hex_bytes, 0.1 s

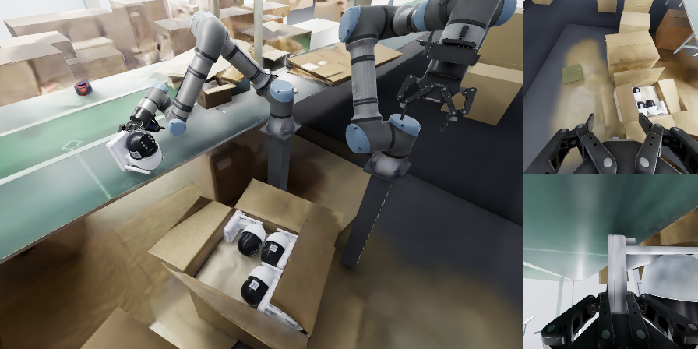R -562 627 895, -32 38 -87, 93 -6 -37, 25. L 381 339 558, -27 88 -38, -82 -1 57, 88. Camera 756, 0 66 75, 100 0 0

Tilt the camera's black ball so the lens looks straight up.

82C7BE7D181D7E57CAFFD800800800800800800000
